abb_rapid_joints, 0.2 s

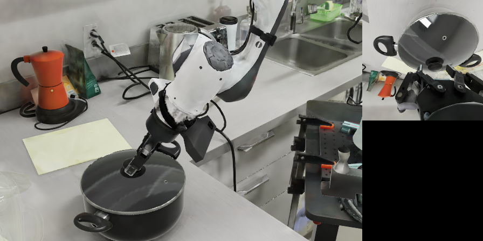R joints 25 29 3 -118 -79 162 103, 580 310 154, 54 -3 -84, 4 100 -2, 75. Camera 276 1111 751, 21 -84 -50, -97 -24 0
MoveAbsJ [25.1,29.3,2.5,-117.6,-79.3,161.8,102.8], vmax, fine, tool0;
g_MoveTo 75.1;

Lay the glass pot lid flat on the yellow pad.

MoveAbsJ [25.2,30.9,2.0,-116.3,-80.7,162.8,104.4], vmax, fine, tool0;
g_MoveTo 74.5;
